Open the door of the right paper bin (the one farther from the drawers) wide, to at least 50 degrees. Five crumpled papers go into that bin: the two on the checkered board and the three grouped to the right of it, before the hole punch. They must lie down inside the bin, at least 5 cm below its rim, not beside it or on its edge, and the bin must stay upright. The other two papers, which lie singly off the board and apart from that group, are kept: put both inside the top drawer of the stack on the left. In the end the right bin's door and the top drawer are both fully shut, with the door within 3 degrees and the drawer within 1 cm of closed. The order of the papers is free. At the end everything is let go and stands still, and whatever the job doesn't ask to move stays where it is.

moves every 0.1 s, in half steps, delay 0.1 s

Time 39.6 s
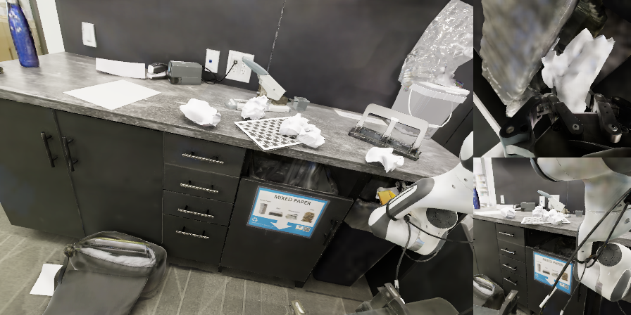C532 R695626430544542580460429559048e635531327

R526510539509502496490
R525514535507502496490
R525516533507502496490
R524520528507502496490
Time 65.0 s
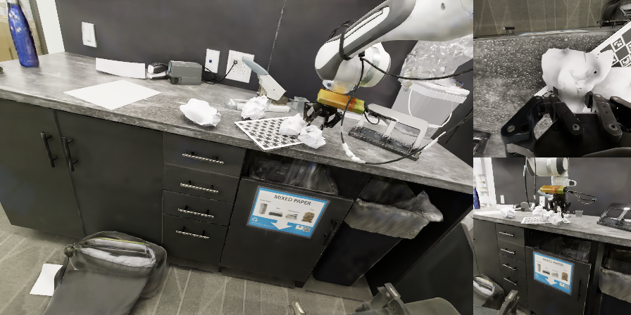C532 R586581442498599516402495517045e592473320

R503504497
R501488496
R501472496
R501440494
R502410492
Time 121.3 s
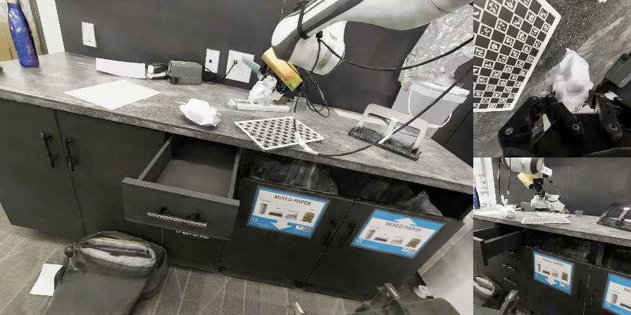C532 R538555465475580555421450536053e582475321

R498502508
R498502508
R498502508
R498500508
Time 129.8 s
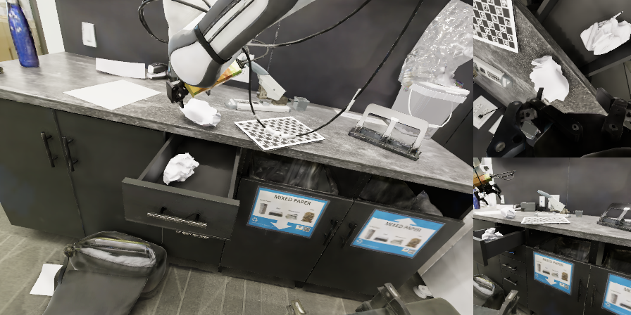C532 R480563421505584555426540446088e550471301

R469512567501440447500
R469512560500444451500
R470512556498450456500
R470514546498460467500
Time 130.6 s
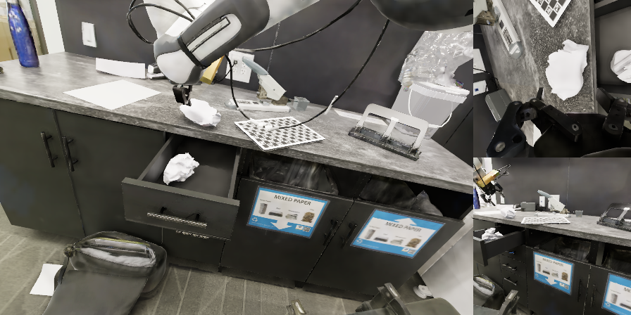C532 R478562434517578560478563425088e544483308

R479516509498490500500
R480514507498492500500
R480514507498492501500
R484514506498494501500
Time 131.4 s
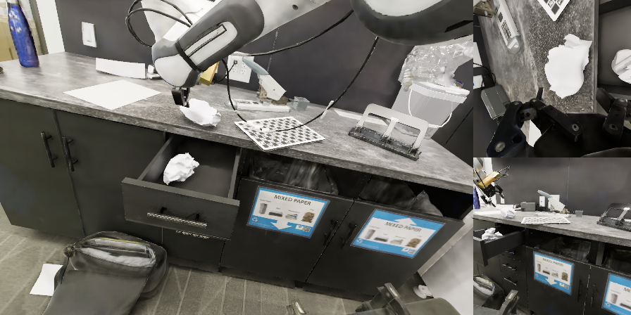C532 R476564436516578560482562424088e544486310

R497498497
hold
hold
hold
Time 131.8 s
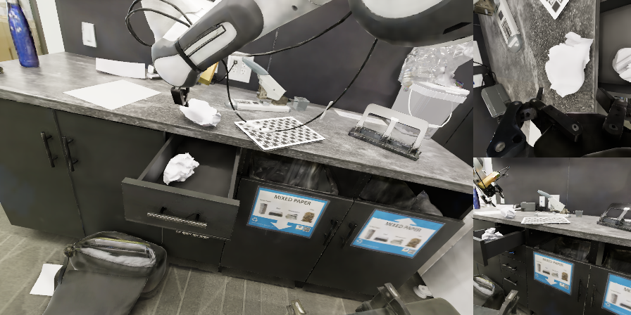C532 R475564436515578561482562424088e544486310

R501502496
R501502496
R503500497
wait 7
R504512507
R506526516
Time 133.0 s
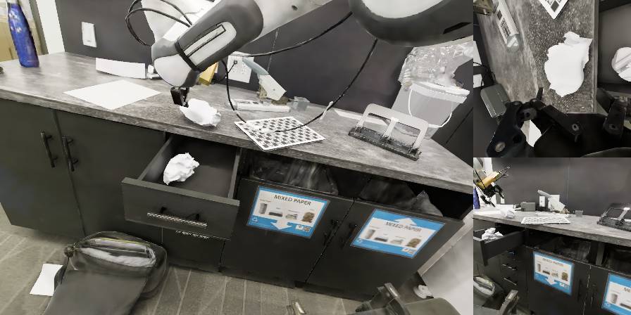C532 R475565436515578560482562424088e544486311

R510546533
R511564550
R507570557
R502564560
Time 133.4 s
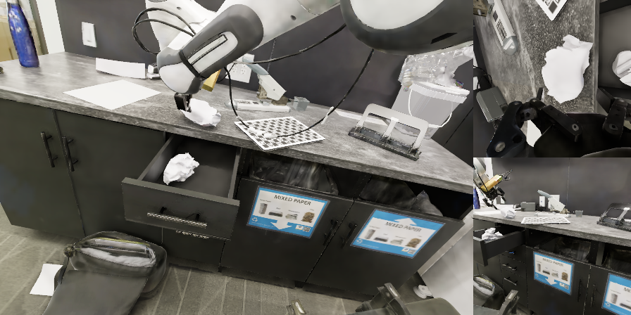C532 R478570438515579559482561423088e544489312

R495552556
R492544551
R489536547
R489534545
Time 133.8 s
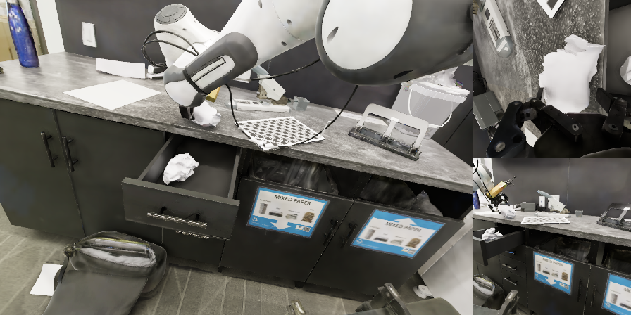C532 R480579444515579559482561423088e543496317

R489524536
R489516528
R489508522
R488502518
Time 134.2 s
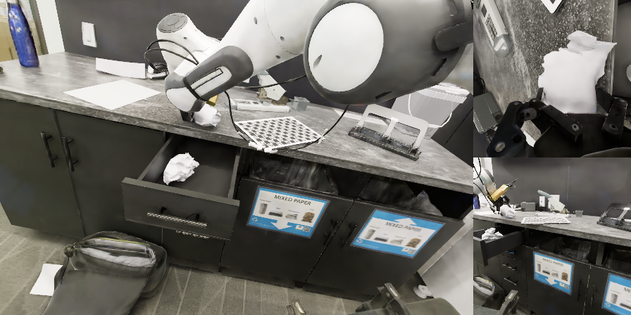C532 R480582447515579559482561423088e543501319

R488502514
R490504514
R493504511502500500460
R496502509500500500460
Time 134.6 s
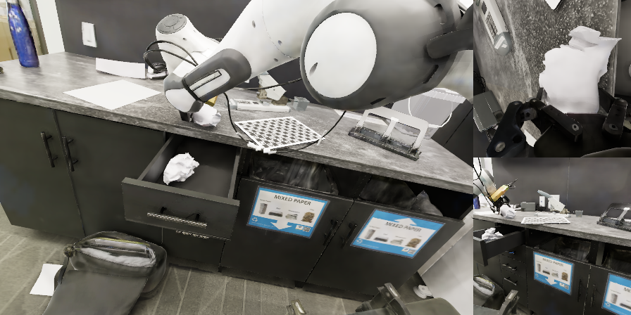C532 R479582448514579560482562423087e543502319

R497498505500500500460
R500496502500500500460
R500496498498500500460
R503500497499500498460
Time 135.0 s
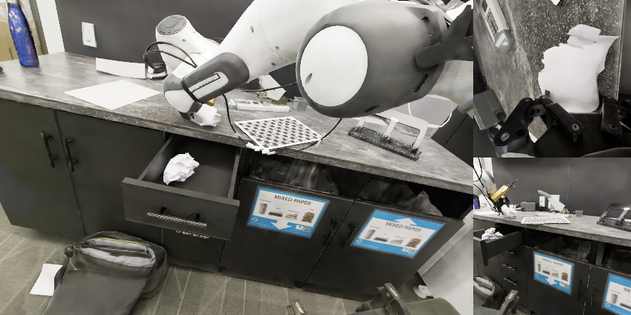C532 R478582449514578561482562424068e542505320

R503500497499500498460
R501500496500500500460
hold
hold
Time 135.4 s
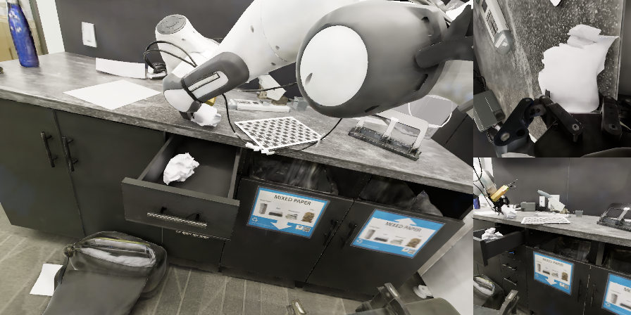C532 R478582449514579560483562423067e543505320

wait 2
R501484496
R503468495
R508436485
R514408477
R521398464
R530398452
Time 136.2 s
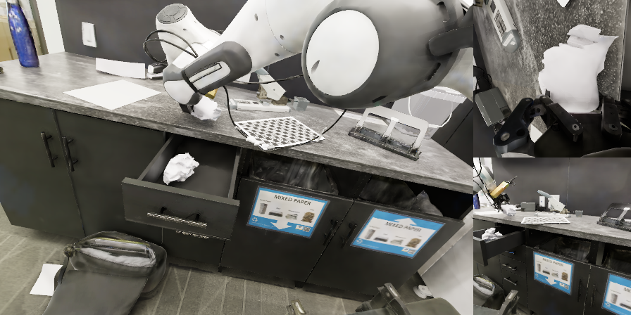C532 R478574449513578562482563424067e543501319

R531420448495502495490
R531440450495500495490
R524468459495500495490
R522486468
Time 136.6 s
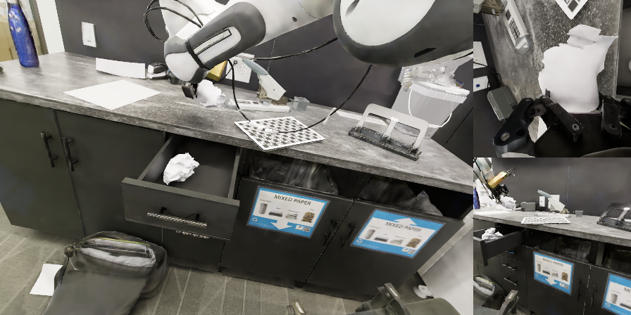C532 R480562446513578561481562424067e546490315

R518498476
R515500481
R512498484
R510494486
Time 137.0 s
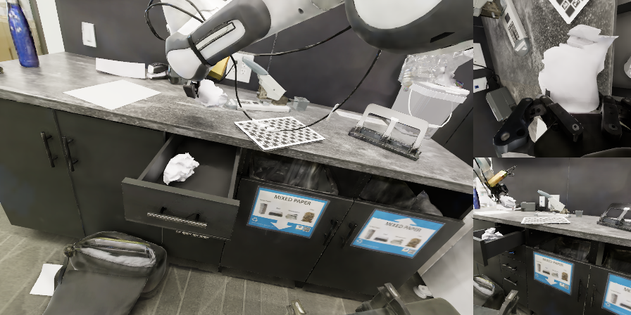C532 R481562444513579560482561423067e546487314

R509492490
R506492491
R505494495
R504498499
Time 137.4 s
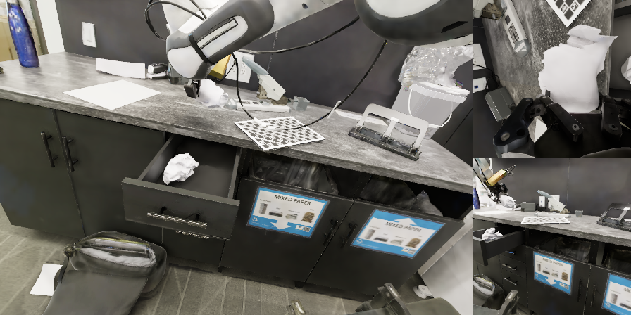C532 R482561442514579560483561423067e547486313

hold
R501502504
R499502504
R499502504
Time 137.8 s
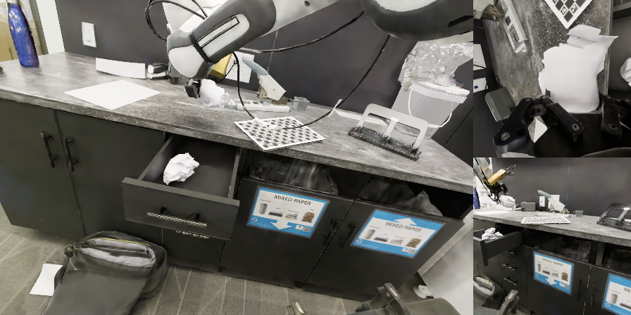C532 R483561442514579560483561423067e547485313

R499500504
R499500504
R499500504
R497502503
R497502503
R497502503
R497502503
R497502503
R497502503
R497502503
R497500503
R497500503
R497498503
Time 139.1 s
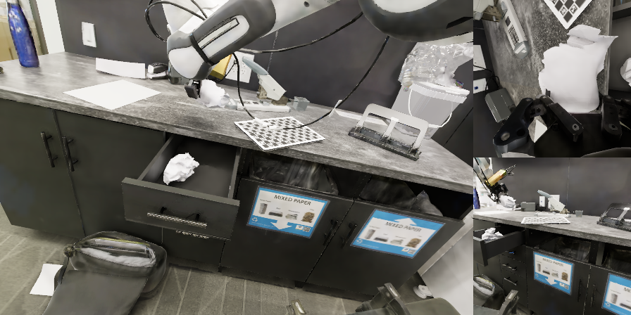C532 R483561442515579560483561423066e547485313

R497498503
R503504486497508503490
R508510469494514507490
R520524427487530513490
R531536390477544517490
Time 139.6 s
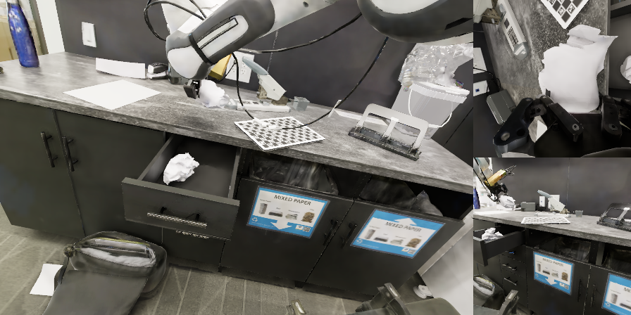C532 R483562441516579559478561424066e547485312

R543546346470556522490
R553546315468566523490
R558554302466568523490
R560562296466566521490
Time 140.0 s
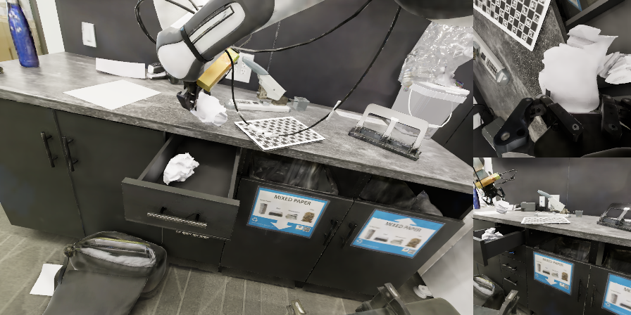C532 R486570425522587545451550428066e547480308

R557572316470558515490
R552580338474550512490
R542590368479538509490
R535598391482532506490
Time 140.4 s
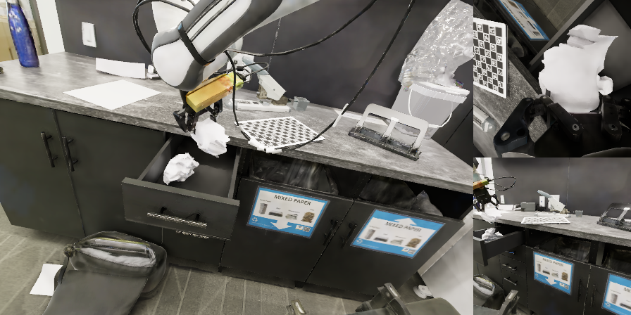C532 R492580405526592528430538440066e549474303

R523606421486522507490
R512614443490514508490
R503610464494508507490
R498604475496504507490
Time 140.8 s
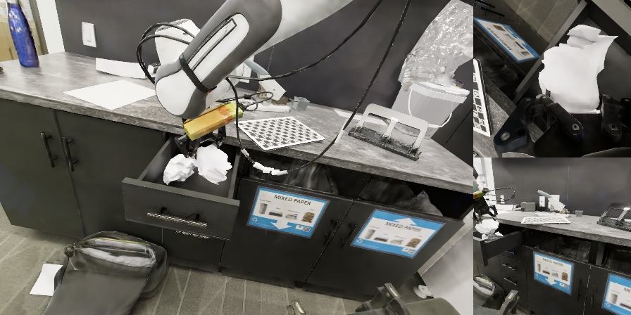C532 R496595394529594519422535448066e548475304

R496586483497502505490
R497574487497500505490
R498564491
R497560495
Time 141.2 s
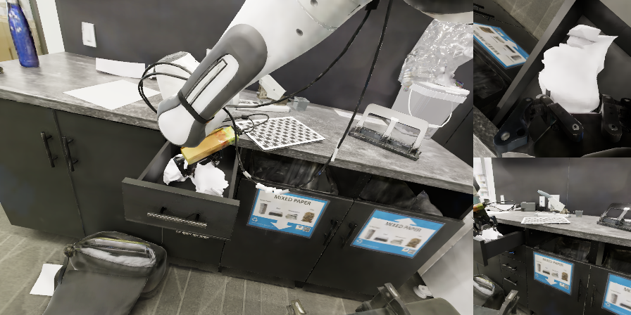C532 R497611391529594517421534449066e544481307

R497556497
R494552499
R494534501
R494520501
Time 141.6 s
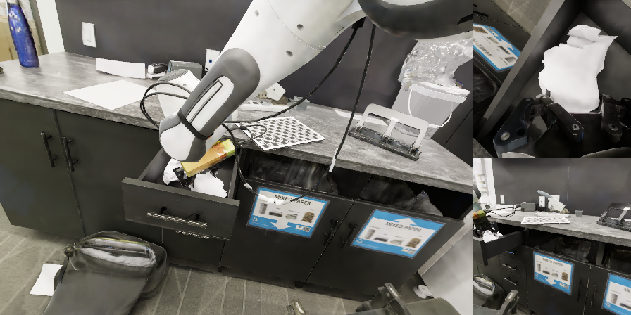C532 R497619391528594517421533449066e542485309

R494506501499500504523
R496500501499500504523
R496498499499500504523
R497500497499500504517
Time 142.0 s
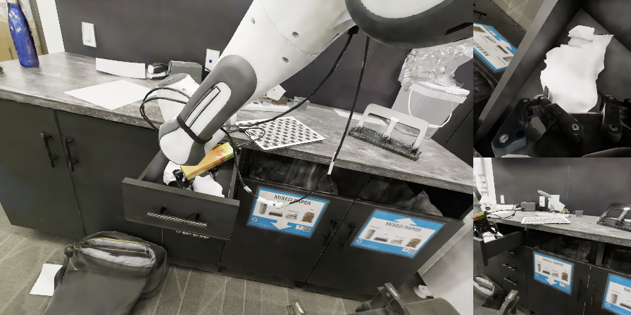C532 R496620391528594517421533449076e542487309

R497502497499500504508
R497502495
R499502494
R500502492
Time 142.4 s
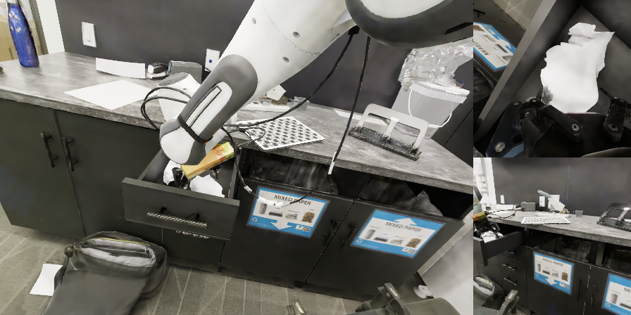C532 R496620392527595517420532449089e542487309

R502500492
R501500494
R503500495
R503498497
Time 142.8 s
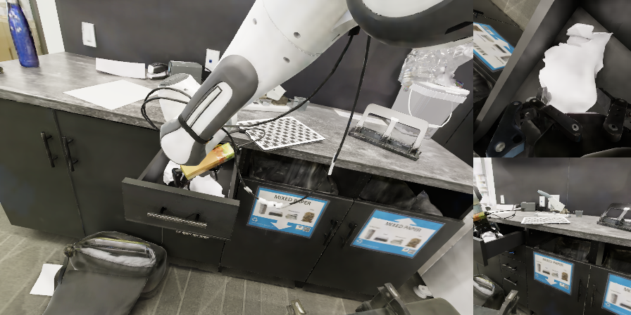C532 R496621391527595517420532449089e542487310

R503496497
R502496499
R500496498
R500494498
R500494498
R500496498
hold
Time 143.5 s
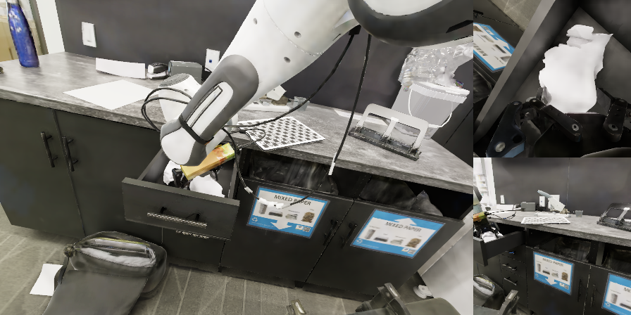C532 R496621391527595517420531449089e542486310

hold
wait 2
R496482499
R491464496
R486422488500498502500
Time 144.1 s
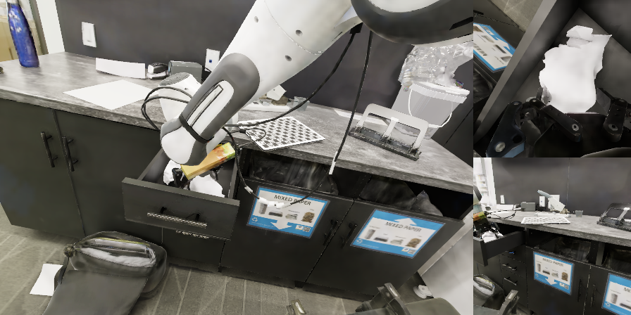C532 R496620391526595517420531449089e543485309

R486388480499498504500
R492354467500496516500
R498334456499492529500
R510340434500488541460
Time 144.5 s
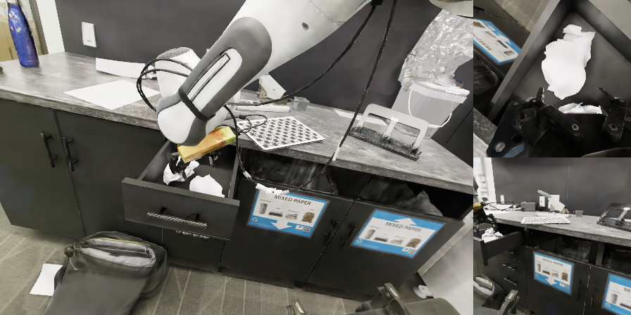C532 R492608390522596519419529449089e546479306

R515354419504486550460
R524400393508482551460
R527440371513480550460
R529488353515480547460
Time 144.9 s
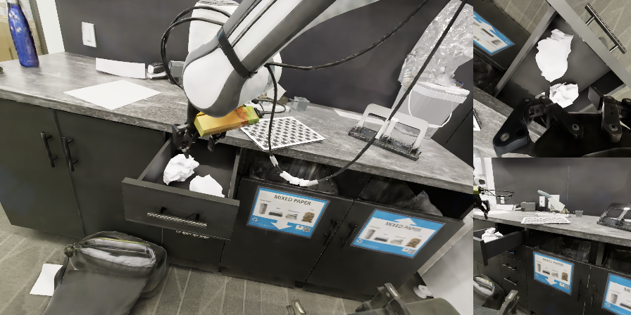C532 R490585383498597522418511444068e561461296

R529518345516482543460
R530542357516486535460
R528552375515488530460
R521558406513492524468
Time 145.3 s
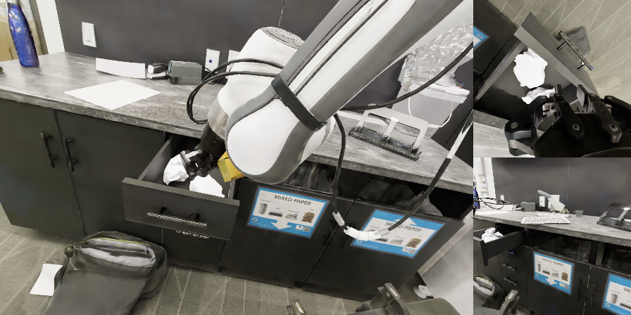C532 R492587358470591529423495436028e569453286

R514564433514496518477
R504576476518502511486
R496588507521504505495
R489594530523504497500
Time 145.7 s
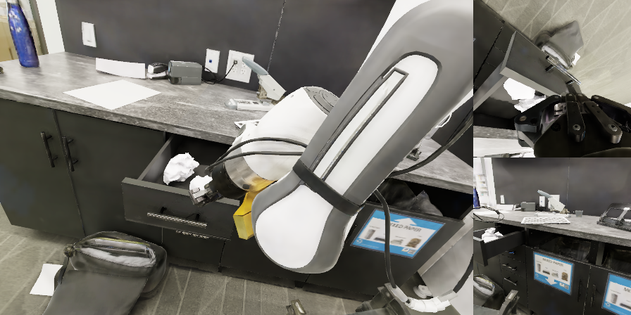C532 R496594346460586533425491435000e565454286

R483596543524504494500
R481572555520504495500
R479548561515502496500
R484526568511502497500
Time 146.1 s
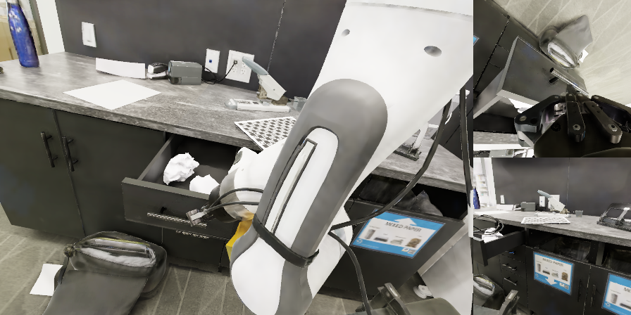C532 R496606347462582542423497437000e550464291

R487512571509502498500
R489506569506502499500
R490508566506500499500
R492512566505500497500
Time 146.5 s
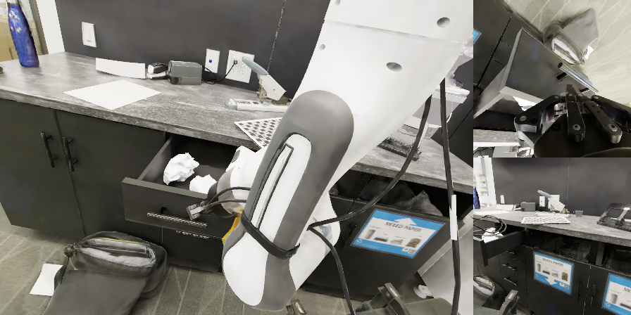C532 R496607353463581546421498438000e548467293

R493514564505500497500
R493516581504506499500
R496516602506510499500
R499516640508516502500
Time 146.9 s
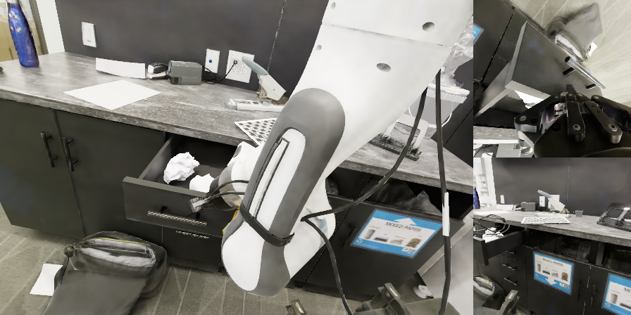C532 R496607359463580548420499440000e548468295

R504516670510522502500
R506516689512526503500
R508516697514528503500
R508516697515528506500
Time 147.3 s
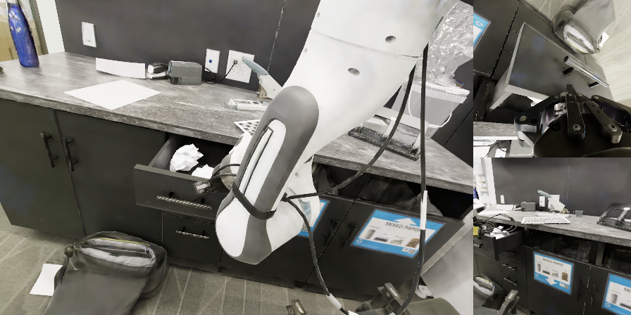C532 R498607373466578552416499446000e548471300

R508516695517530506500
R509516692517528506500
R510516688517528504500
R507516666516524504500
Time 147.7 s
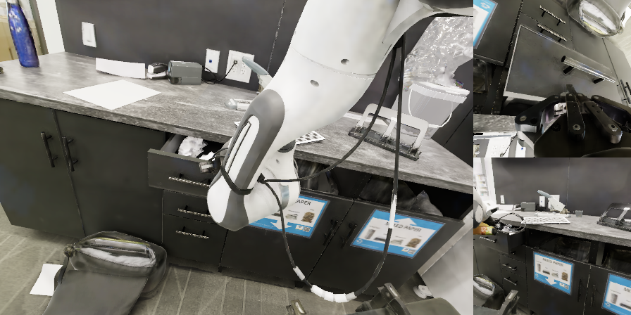C532 R500607398471573563409499459000e545480307

R505516647514522503500
R502516618510516500500
R499516597508512500500
R499516582506510499500
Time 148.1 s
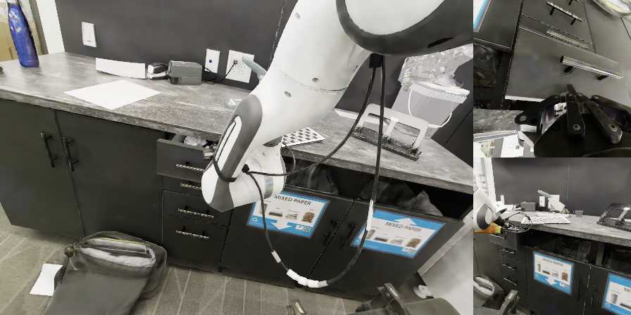C532 R502607414476569569405499468000e543487310

R497516573506510499500
R498516569506510499500
R498516569506508499500
R498516567504508499500
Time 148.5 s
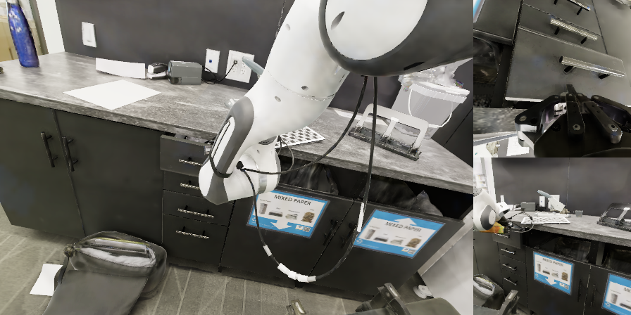C532 R503607422479566572404499472000e541492312

R498516567504508499500
R497516555504506499500
R495516544502504499500
R494516534
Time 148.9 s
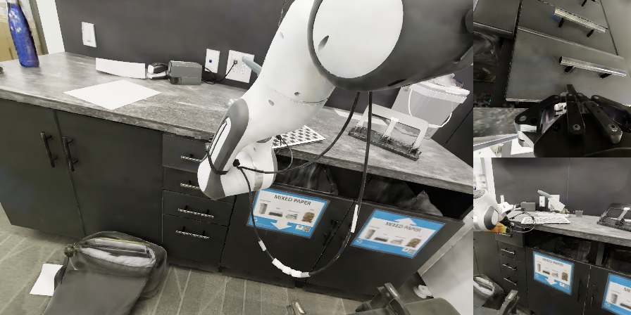C532 R503607427480565573403499475000e540495313

R493516527
R492514525
R492514523
R492510523
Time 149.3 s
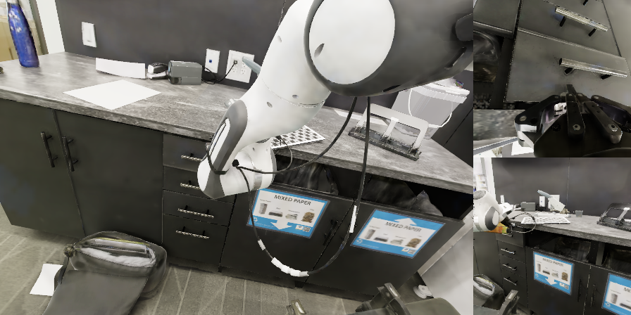C532 R503608428481565573403499475000e540496314

R491506518
R493502511
R493498504
R496496501
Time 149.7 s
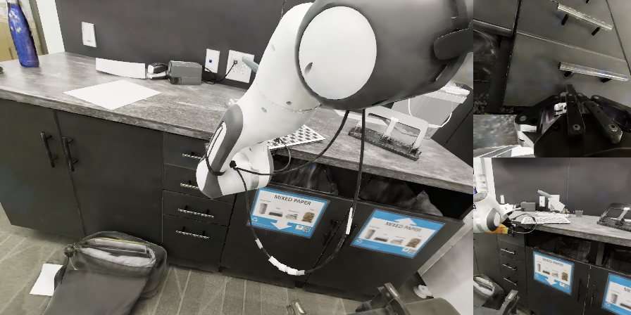C532 R503610431482565574403500476000e539499314

R496494499
R497494497
R499484485
R501474471
R511448445
R524426419
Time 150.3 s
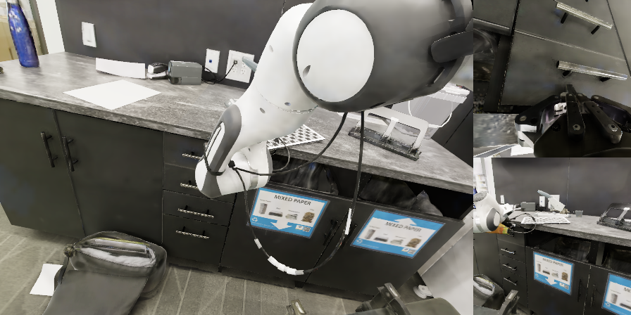C532 R502609431482564574403500476000e538498313

R538410394498500500540
R548400378496500499540
R551404374497498497540
R550410376495498497540
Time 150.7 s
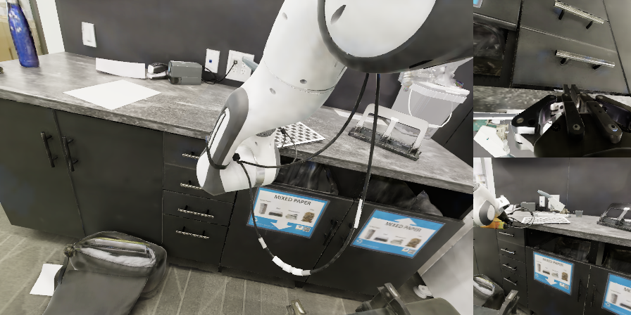C532 R504599425482563576403499477011e539489308

R547428392495496495540
R541442407495496495540
R531462429497496495540
R523478448499496496540
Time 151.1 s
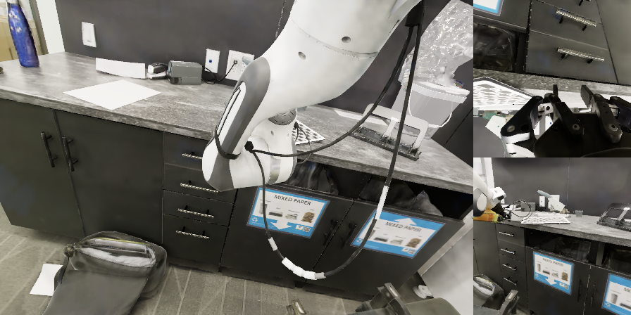C532 R509587413482564575402499478049e543476300

R516488461499494496535
R512494468499494496527
R511494472501494496518
R509492473501494496510
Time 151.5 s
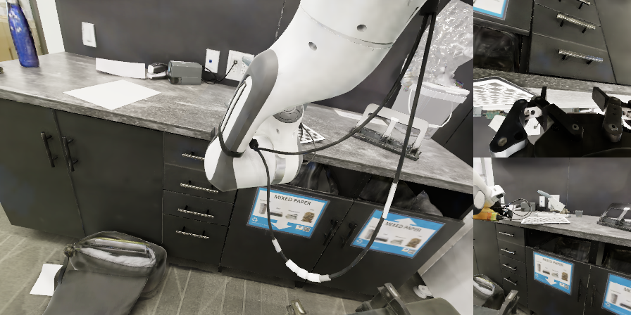C532 R510586410483564575402499478083e545473298

R506492475
R501492480
R497494487
R497498495
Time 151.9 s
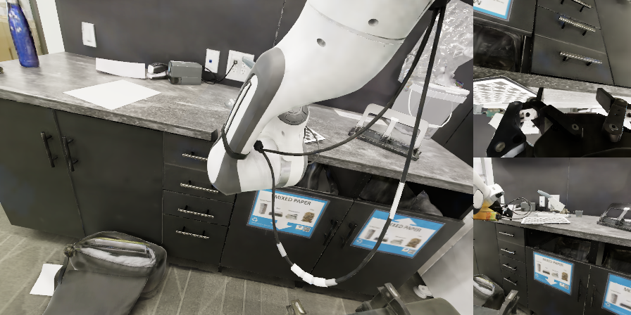C532 R512585407482564575403501476088e546471297

hold
R499504504
R499504506
R499504506
R501504506
R501504506
R501504506
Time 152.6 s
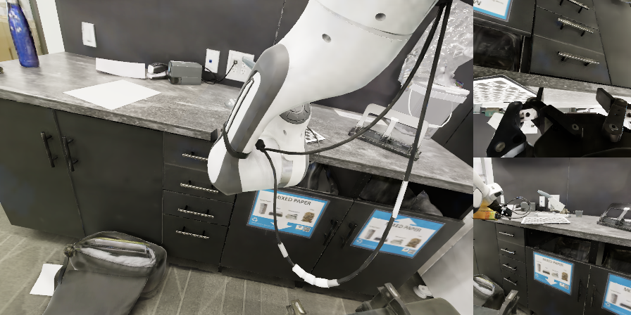C532 R511585406482565574403501475088e547470297

R499504506
R499504504
R497504503
R497502503
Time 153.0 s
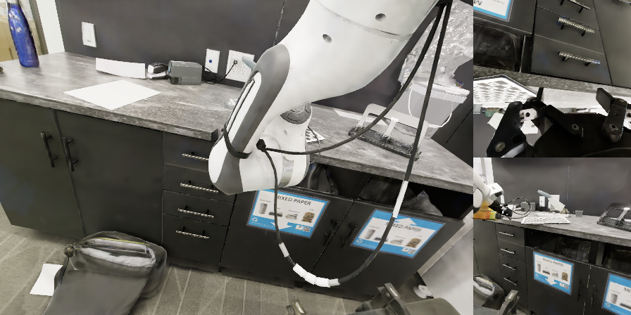C532 R512585406482565574403501476088e547470297

R497500505
R497500505
R497500503
hold
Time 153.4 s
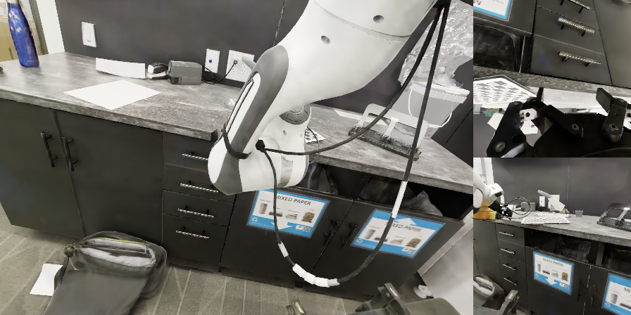C532 R512585407482565574403501475088e546471297

hold
hold
hold
hold
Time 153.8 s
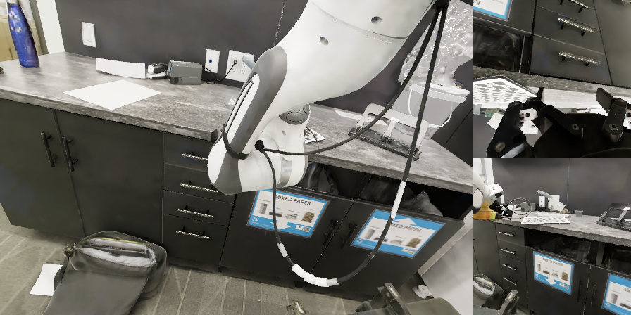C532 R511585407482564574403501476088e546471297

hold
hold
hold
hold
